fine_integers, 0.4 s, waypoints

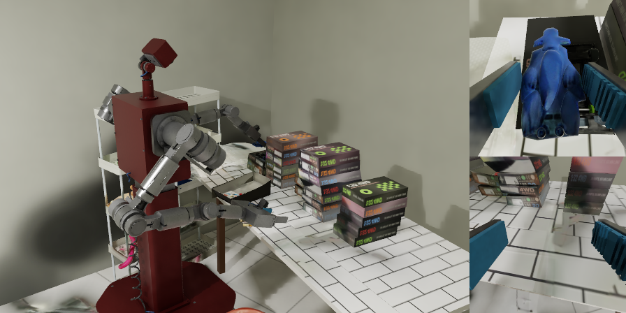R 288 -385 135, 94 1 -35, 1 -100 1, 74. L 728 242 161, 73 -5 -68, -13 -99 -6, 54. Camera -668 -1443 879, 55 76 -34, 81 -59 0
28841,-38488,13482,-25807,-244,-17853,7400,72821,24220,16052,-28702,2213,-12451,5370

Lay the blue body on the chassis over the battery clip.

28832,-38283,13345,-25814,-241,-17842,7400,73589,22372,15382,-29223,2866,-12863,5181
